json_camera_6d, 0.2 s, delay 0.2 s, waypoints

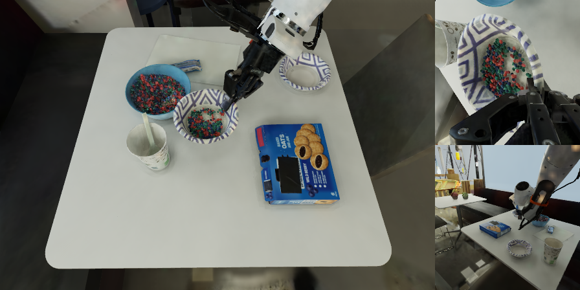R 23 -96 579, -53 68 50, 61 -11 78, 7. Camera 580, 0 -45 -89
{"arm": {"position": [0.023, -0.096, 0.579], "rotation": [-0.588, -0.723, 0.362, 0.612, -0.106, 0.783], "gripper": 0.007}}

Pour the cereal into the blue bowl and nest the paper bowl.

{"arm": {"position": [0.022, -0.097, 0.579], "rotation": [-0.593, -0.720, 0.362, 0.610, -0.108, 0.785], "gripper": 0.007}}
